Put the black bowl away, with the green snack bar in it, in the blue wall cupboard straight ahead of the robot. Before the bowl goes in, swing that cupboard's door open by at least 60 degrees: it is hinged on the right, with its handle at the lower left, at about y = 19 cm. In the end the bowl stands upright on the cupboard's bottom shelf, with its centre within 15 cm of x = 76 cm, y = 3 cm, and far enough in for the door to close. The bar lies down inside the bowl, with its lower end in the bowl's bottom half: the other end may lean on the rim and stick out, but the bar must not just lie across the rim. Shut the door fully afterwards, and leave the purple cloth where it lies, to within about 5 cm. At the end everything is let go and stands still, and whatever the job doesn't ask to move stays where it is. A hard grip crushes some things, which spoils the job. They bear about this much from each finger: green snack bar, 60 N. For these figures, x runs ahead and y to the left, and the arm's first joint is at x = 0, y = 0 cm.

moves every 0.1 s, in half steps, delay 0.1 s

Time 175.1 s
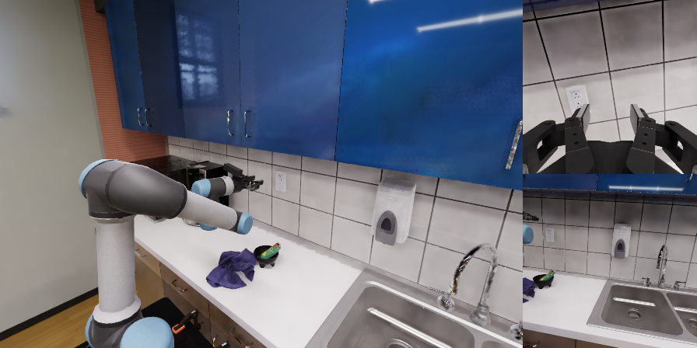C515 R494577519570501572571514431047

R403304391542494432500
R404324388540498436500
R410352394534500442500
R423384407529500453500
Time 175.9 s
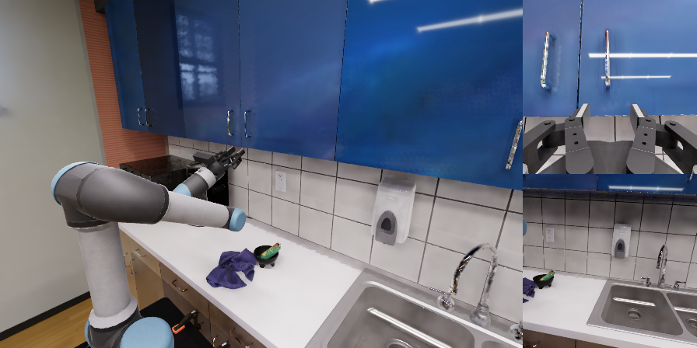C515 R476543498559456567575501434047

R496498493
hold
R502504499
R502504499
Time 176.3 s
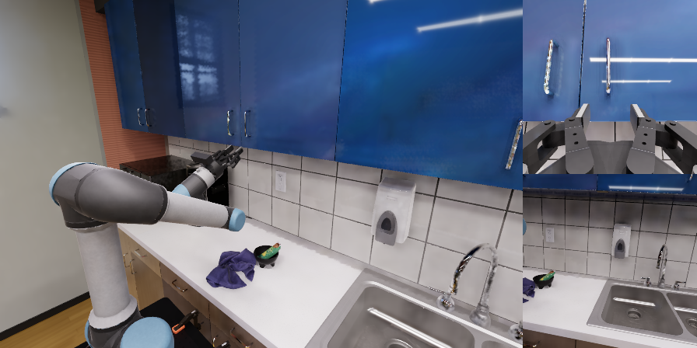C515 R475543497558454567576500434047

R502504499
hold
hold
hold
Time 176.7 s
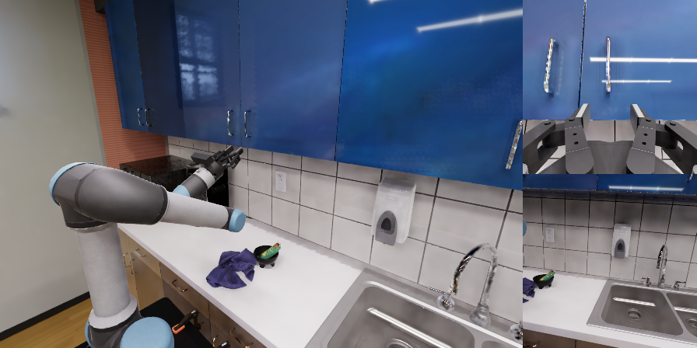C515 R476543497558454567575500434047

hold
hold
R504488507505500497479
R509480513509500492479
R514470517514500489479
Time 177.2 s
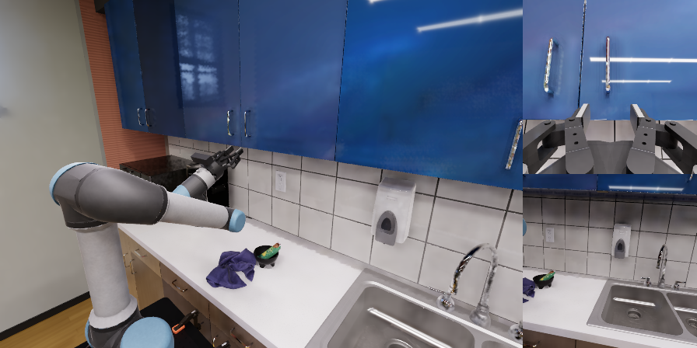C515 R476543497558454567575500434047

R517464522516500487490
R517462522517500486491
R518462524516500485500
R518460524518500484500
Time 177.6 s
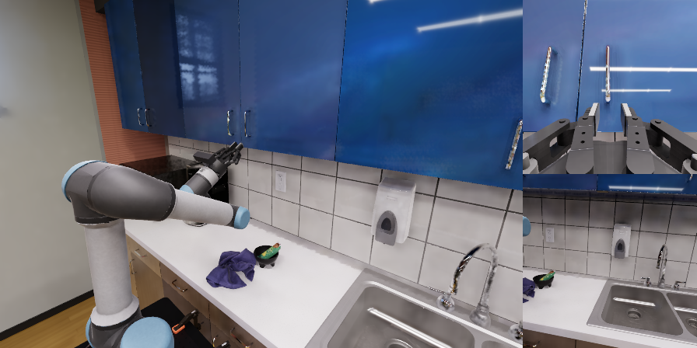C515 R478538500555446564575500434026

R516460525518500484500
R517460527518500484500
R516460525518500484500
R519462526516500487500
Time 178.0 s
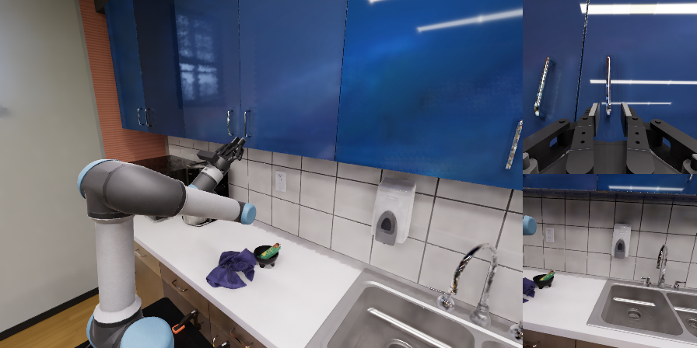C515 R480534503551438559575500434026

R519462526512500490500
R522464526509500492500
R522464526507500493500
R523462528507500493500
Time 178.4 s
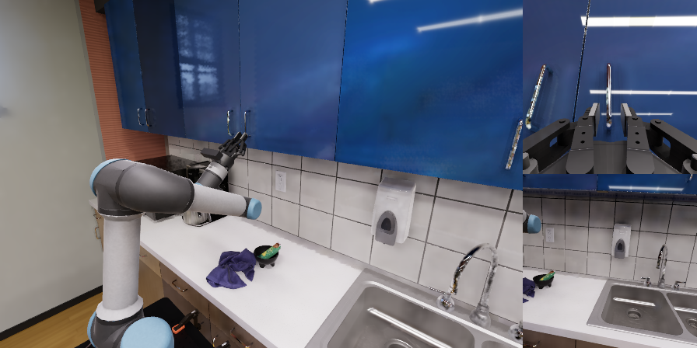C515 R482529506548433556575500434026

R523462528507500493500
R520466527506500494500
R516476521505500497500
R511484514
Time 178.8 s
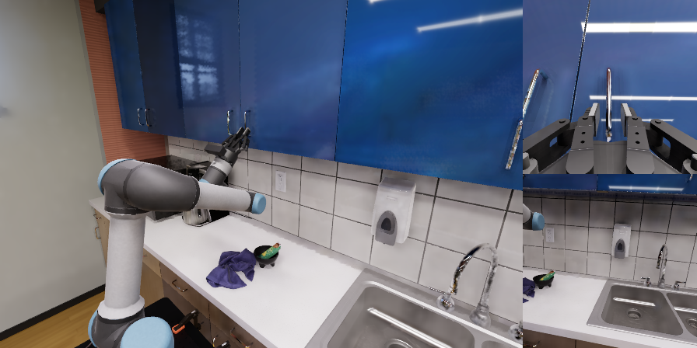C515 R484525508547430554575500434026

R507492510
R504496507
R503498505
R502500503
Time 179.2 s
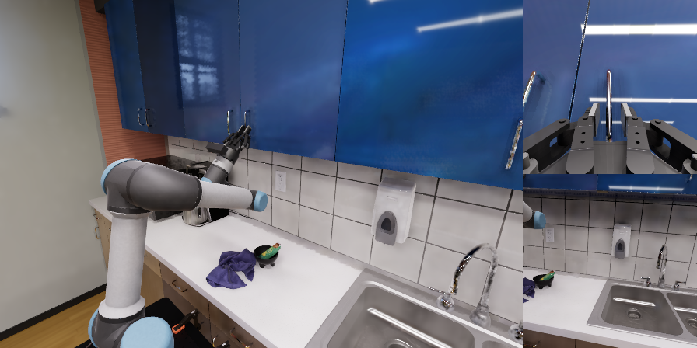C515 R485524509547429553575500434026

hold
hold
hold
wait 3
R500500500500500500474
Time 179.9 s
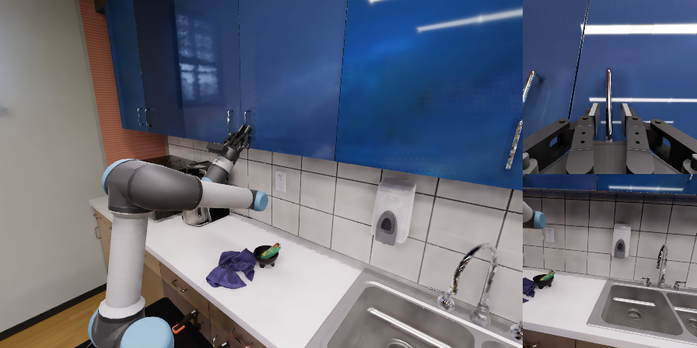C515 R485524509547429553575500434026

R500500500500500500474
R500500500500500500474
hold
R500500500500500500486
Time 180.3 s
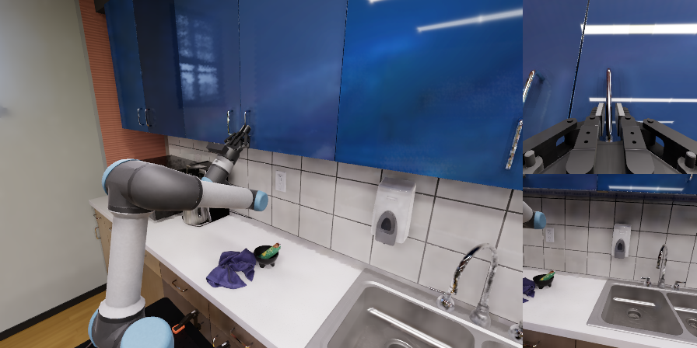C515 R485524509547430554575500434008

R500500500500500500493
R500500500500500500493
R500500500500500500493
hold
R493500490500496500493
R485500481500492500493
R479500471500490500493
R474500464500488500493
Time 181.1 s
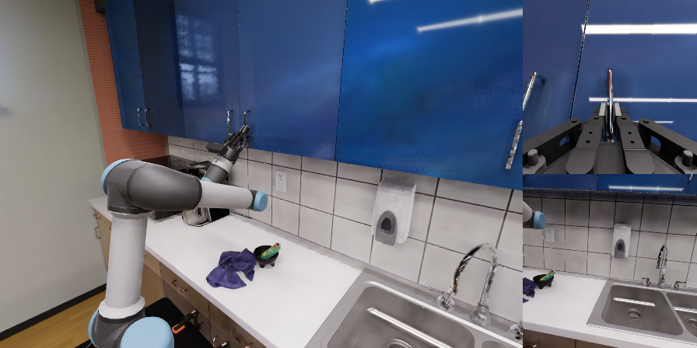C515 R484524508545430554577500436008

R472500461500486500493
R472500461500486500493
R474500460500486500493
R473500458500486500493
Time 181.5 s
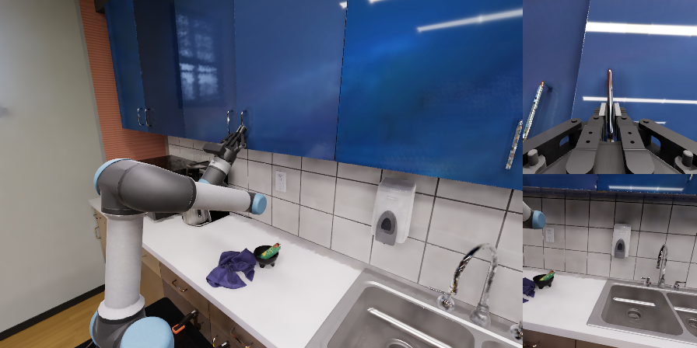C515 R481524503542430557580500440008

R472500456500486500493
R473500455500486500493
R473500455500484500493
R475500457500486500493
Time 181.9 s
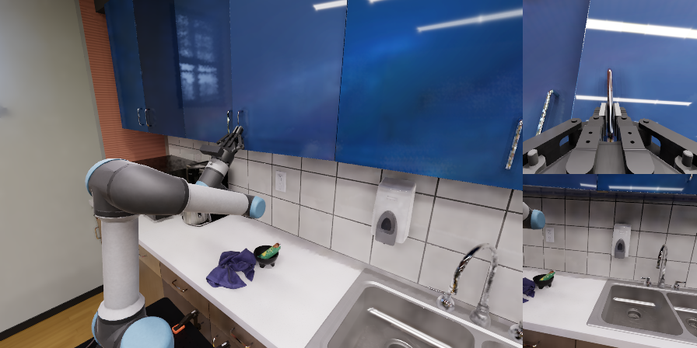C515 R477524499539430559584500445008

R476500456500486500493
R476500456500486500493
R477500453500486500493
R477500453500484500493
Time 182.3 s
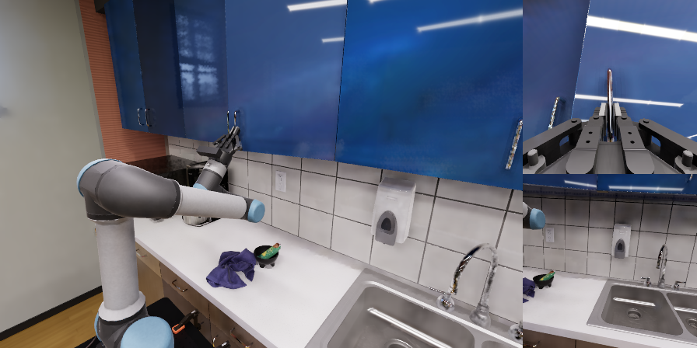C515 R475524494535430562587500450008

R477500453500484500493
R478500455502486499493
R480500454502486499493
R480500454502486499493
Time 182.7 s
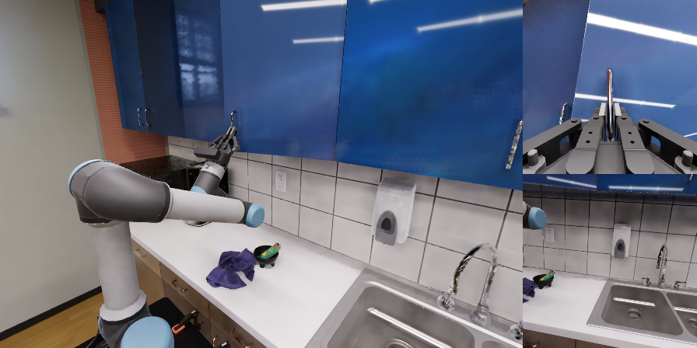C515 R473524489532429563589500455008

R480500451500486500493
R480500451500486500493
R480500451500484500493
R481500453500486500493
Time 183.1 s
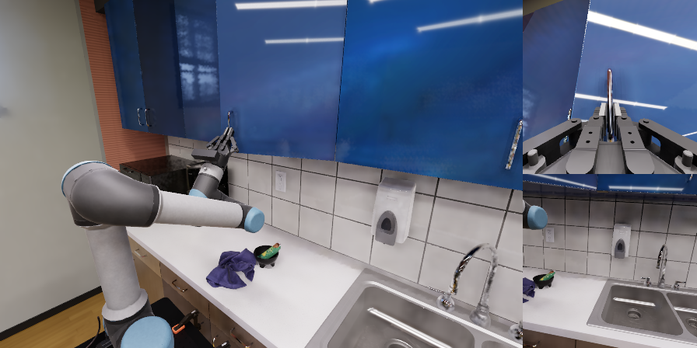C515 R470524483527429565592500461008

R484500453500486500493
R483500452500486500493
R485500450500486500493
R485500450500486500493
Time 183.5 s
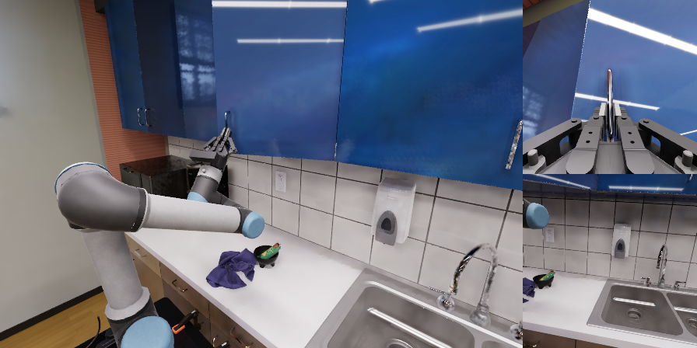C515 R469524478523429567594500467008

R485500450500486500493
R486500452500486500493
R486500452500486500493
R487500451500486500492
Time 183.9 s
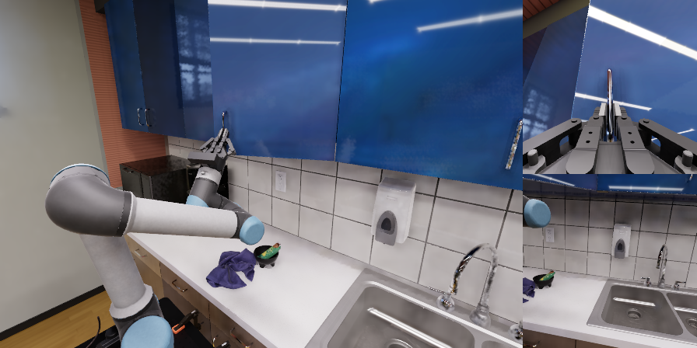C515 R467524473520429568596500472008

R489500450500486500492
R489500450499486498492
R488500448499486498492
R490500452500486500492
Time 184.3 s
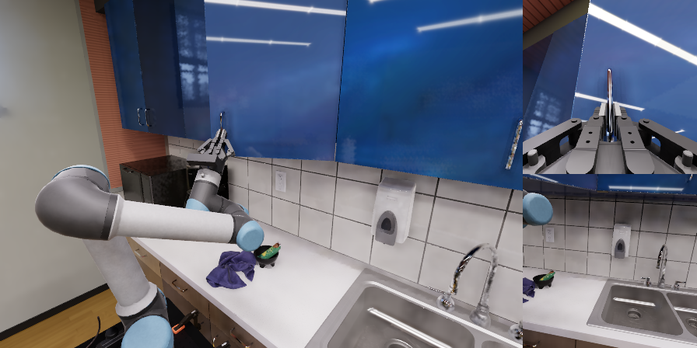C515 R466524466515430569598500479008

R490500452500486500493
R492500451502486499493
R492500451502486499493
R492500451502486499493
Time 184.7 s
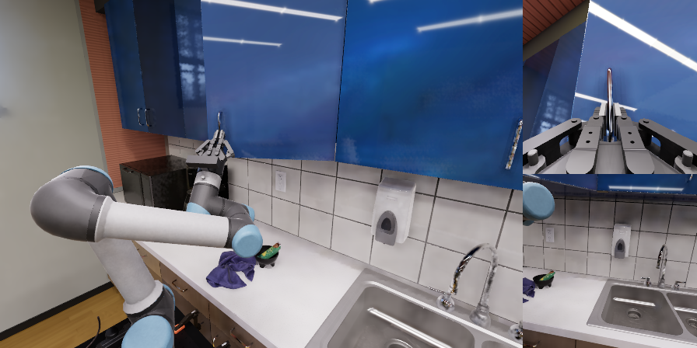C515 R465524461511429570599500484008

R493500449500486500493
R494500454499486498493
R494500454499486498493
R496500453499486498493
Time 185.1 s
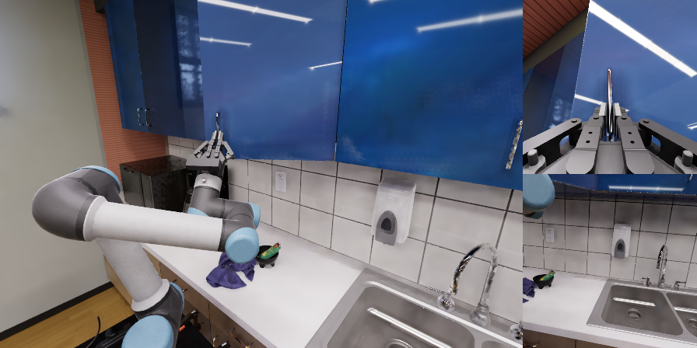C515 R465524455507429570600500490008

R496500453499486498493
R497500452499486498493
R497500452499486498493
R497500454499486498493
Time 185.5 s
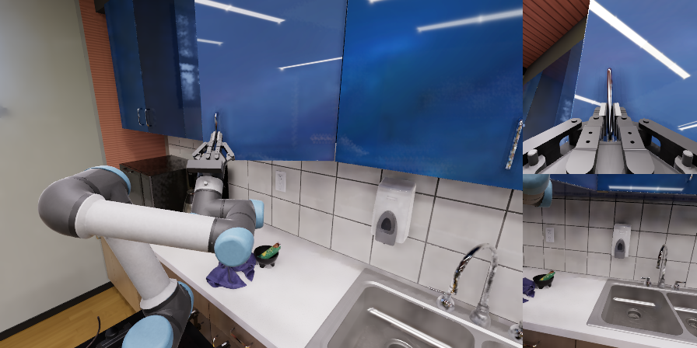C515 R465524449503429570600500496008

R498500456499486498493
R499500455499486498493
R498500453499486498493
R500500452499486498493
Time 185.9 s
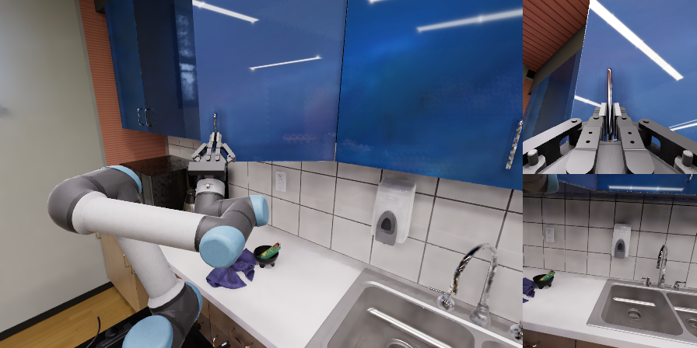C515 R465524443498429570600500503008

R500500452500486500493
R499500455500486500493
R502500456499486498493
R502500456499486498492
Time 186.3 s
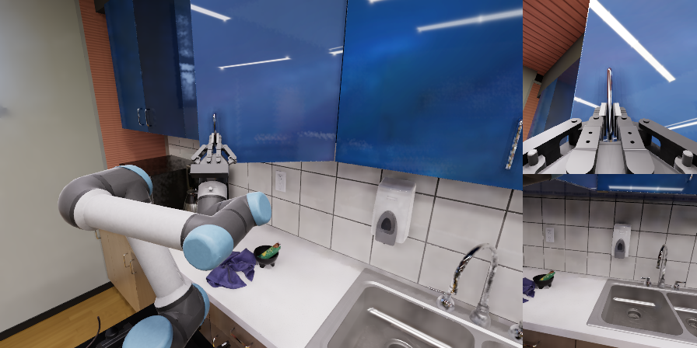C515 R466524438495429570600501508008

R504500455499486498492
R503500453499486498492
R505500452499486498492
R504500455499486498492
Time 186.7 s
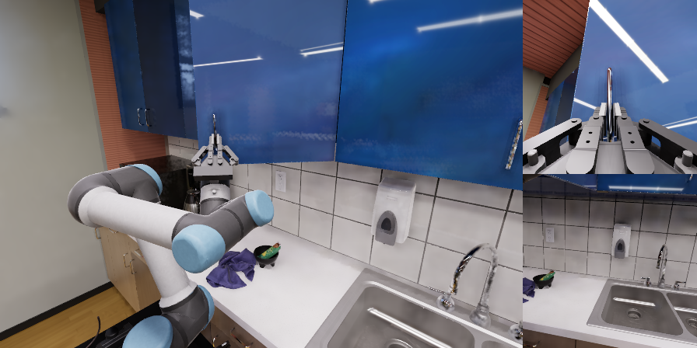C515 R467524432491429570599501514008

R505500456499486498492
R505500456499484498492
R507500455501484497492
R508500454501484497492
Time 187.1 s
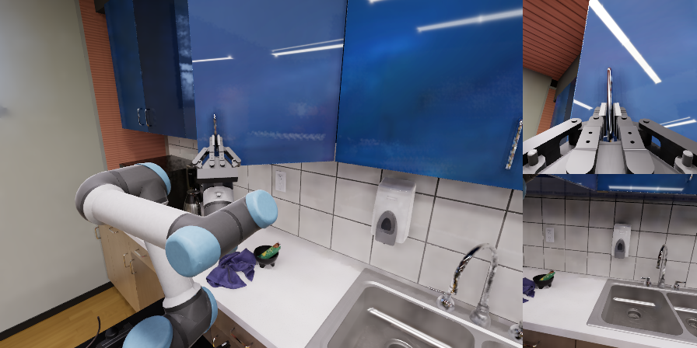C515 R469524426486429569598501521008

R507500452501484497492
R507500455499486498492
R508500457499486498492
R509500456499486498492
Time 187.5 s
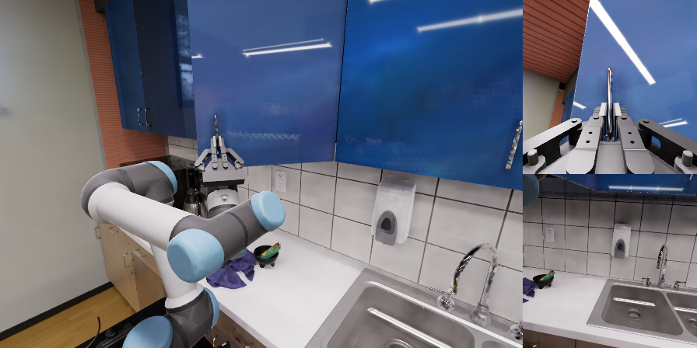C515 R470524421482429568597501526008

R509500456499484498492
R511500455501484497492
R511500455501484497492
R511500457501484497492
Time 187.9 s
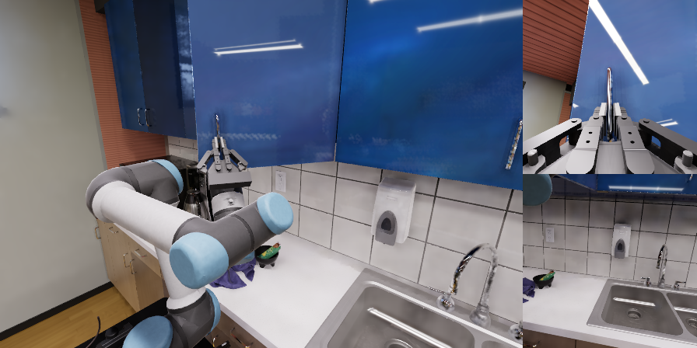C515 R472524416478429567595501531008

R512500456502484499492
R512500456500484500492
R514500455500484500492
R514500455499484498492
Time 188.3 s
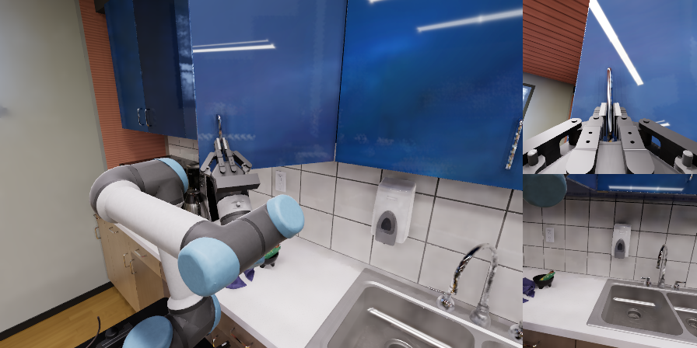C515 R475524410474429565593501538008

R516500454501484497492
R515500457501486497492
R515500457501486497492
R516500459501484497492
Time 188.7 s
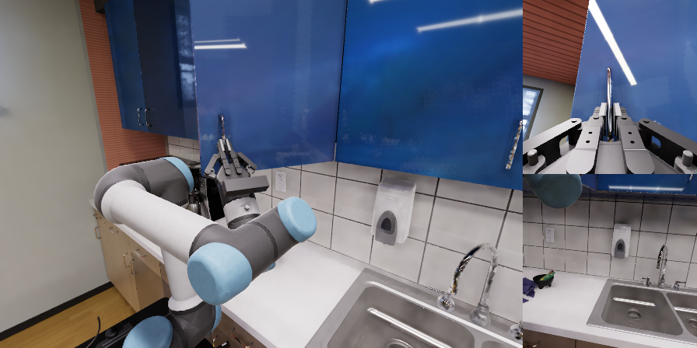C515 R477524405470429564590501543008

R518500458501484497492
R516500459501484497492
R515500461501484497492
R515500464501486497492
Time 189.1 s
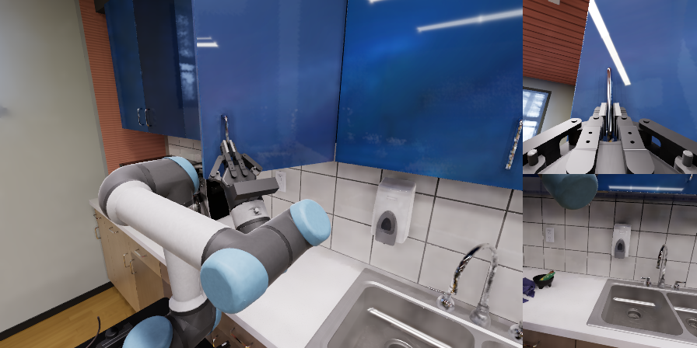C515 R480524401467429562588501548008

R511500469501488497492
R510500472501488497492
R510500475501488497492
R508500476501490497492
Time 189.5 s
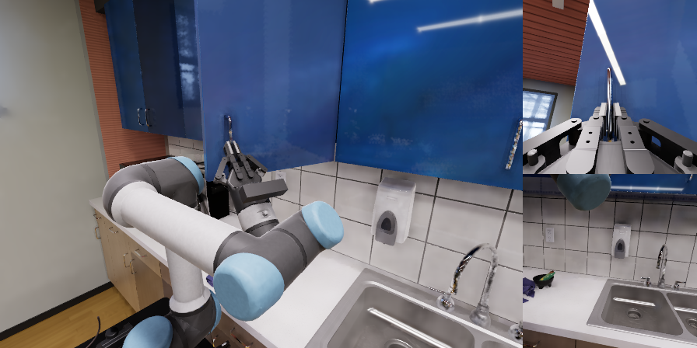C515 R482524397464429560586501552008

R508500478499490498492
R506500480499492498492
R504500481499492498492
R504500483501492497492
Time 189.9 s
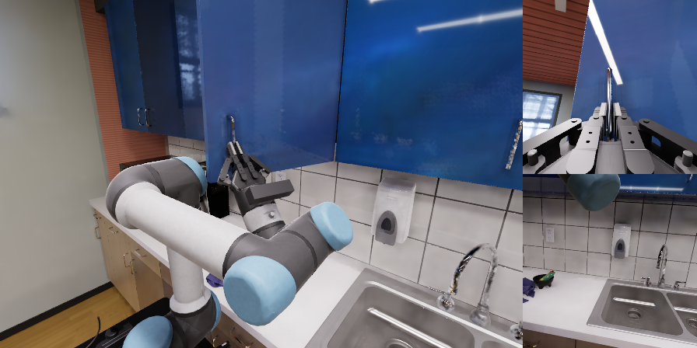C515 R484524395462429560584501554008

R504500483501492497492
R502500484502494499492
R501500487502494499492
R501500487502494499492
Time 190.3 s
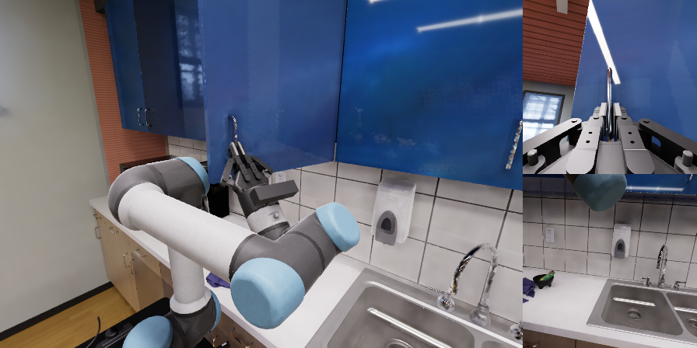C515 R485524394461429559583501556008

R500500488501494497492
R500500488501494497492
R498500489
R498500489
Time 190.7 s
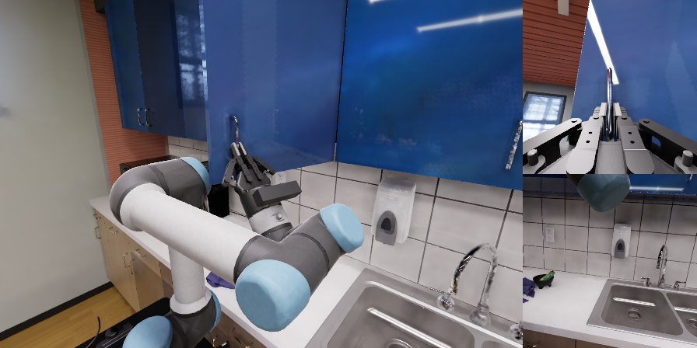C515 R486524393460429558582501557008

R498500489
R498500489501496497492
R498500489
R498500489501494497492
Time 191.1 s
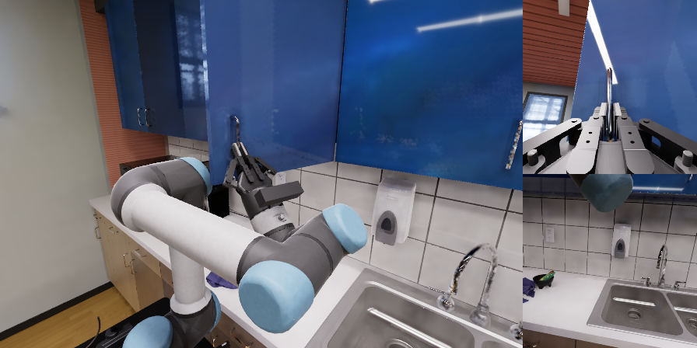C515 R487524392460429558582501558008

R498500489501494497492
R498500489501494497492
R496500491
R496500493
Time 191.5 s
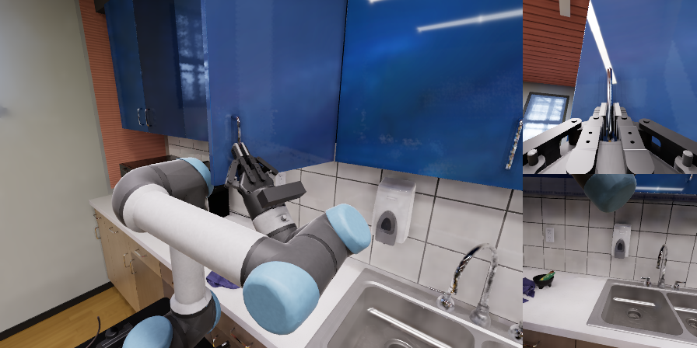C515 R487524391459429557581501559008

R494500494
R494500494
R494500494
R492500495
R492500495
R492500495
R492500495
R492500495
R492500495
R492500495
R492500495
R492500495
R494502494502498499537
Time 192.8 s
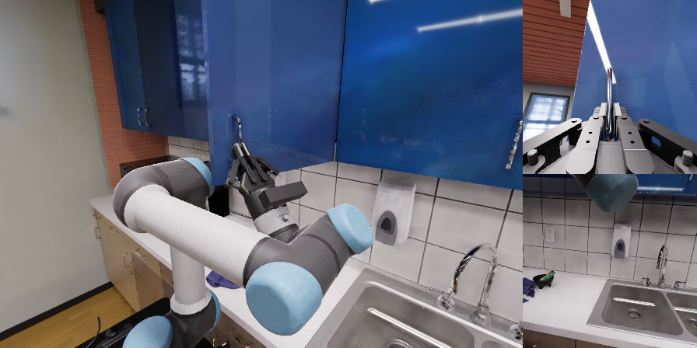C515 R487524391459429557581501559008

R494502494502498499537
R494502494502498499537
R494502494502498499537
R495502496502498499528
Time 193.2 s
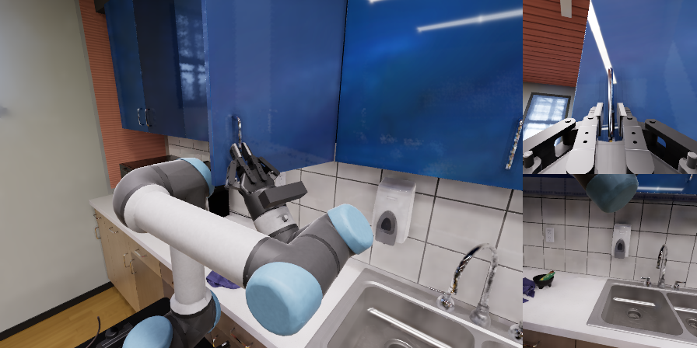C515 R487524390458429557580500559032

R498502497500498500513
hold
hold
hold
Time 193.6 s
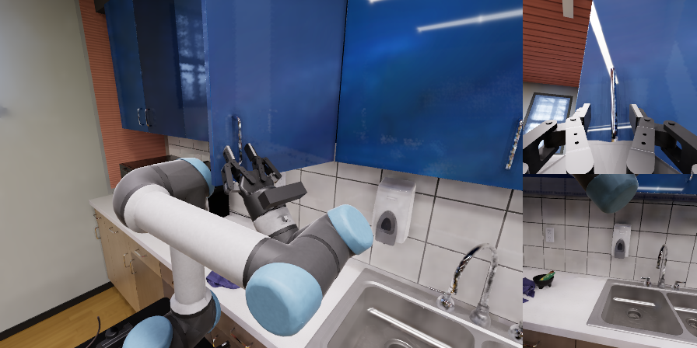C515 R487524390457429556580500560045

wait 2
R500500500503500501500
R501496497514496503500
R501494494530490507500
R507490488549484513500
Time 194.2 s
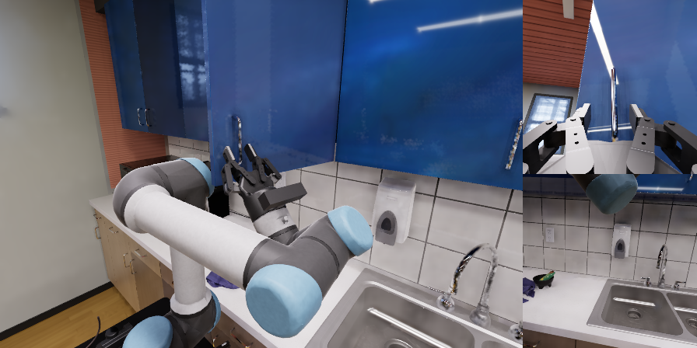C515 R487524390458426552579498561045

R518492484569482522500
R536498479585480536500
R560512478598484551500
R586534485603490571500
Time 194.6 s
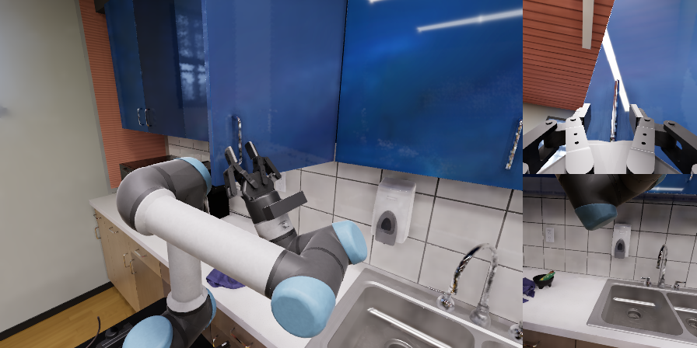C515 R490523387465409521575486565045

R613564501599498591500
R631600522589506612500
R640638550573514627500
R637672578550520639500
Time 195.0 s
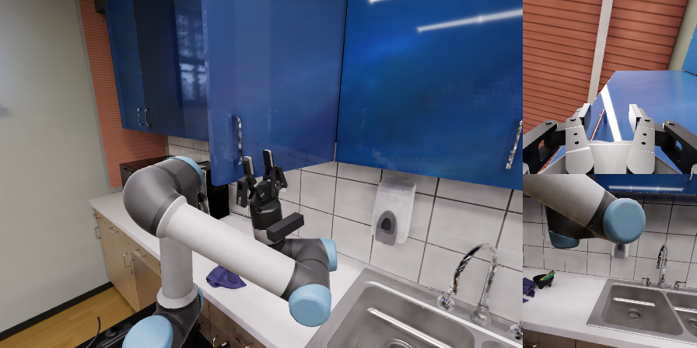C515 R502531387499401485579490561045

R620700604527522645500
R594718620504524645500
R560672597492516610500
R535672599480514601500
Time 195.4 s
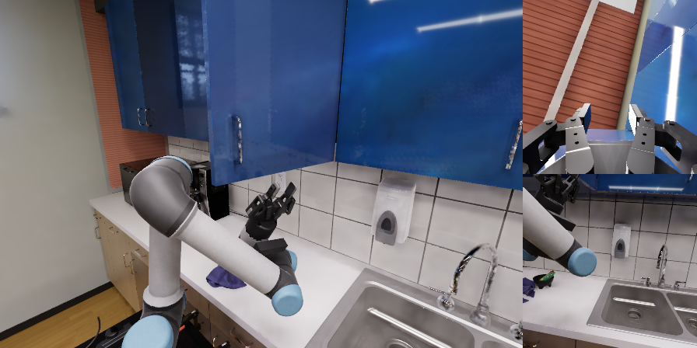C515 R517554399552420471578530555045

R513666594470512593500
R501662590463510586500
R492646579463508576500
R487612561468506557500
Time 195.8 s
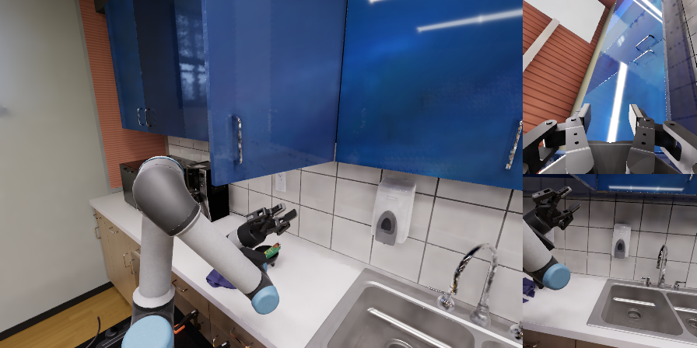C515 R519573409577441476563563546045

R488574541478504536500
R492544524485502521500
R494522513493500512500
R497510507496500505500
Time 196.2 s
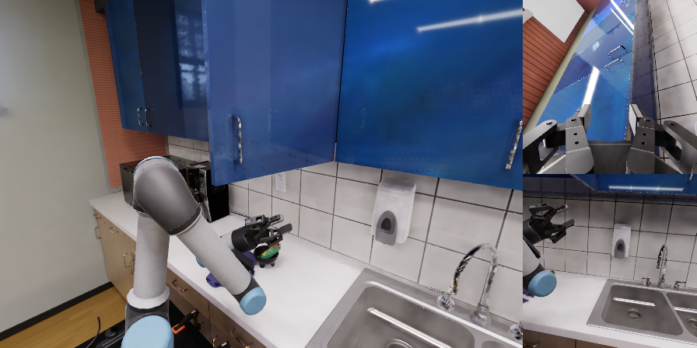C515 R517582414585451480553576538045

R498504504
hold
hold
hold
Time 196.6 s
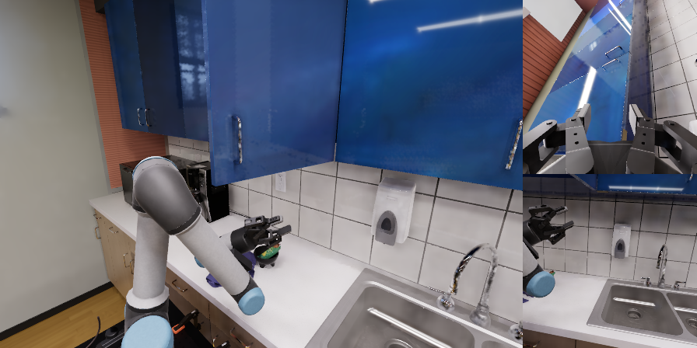C515 R517582414585452480552577538045

hold
R503502505498500501500
R511506517492500505500
R521514536482500512500
R532524560468500521500
R542534590454498528500
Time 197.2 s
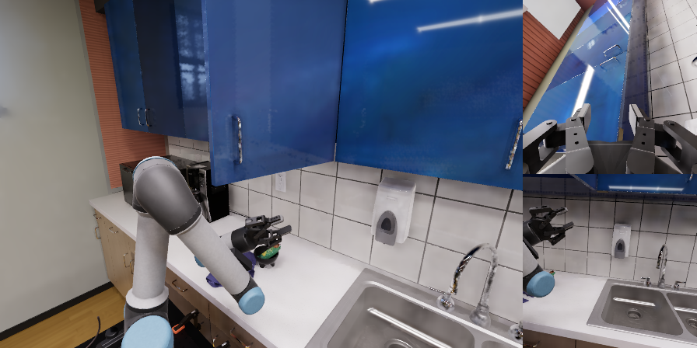C515 R518584417587454482549580534045

R549548616439496535500
R553562644423494540500
R552578669410490542500
R546594692397486543500
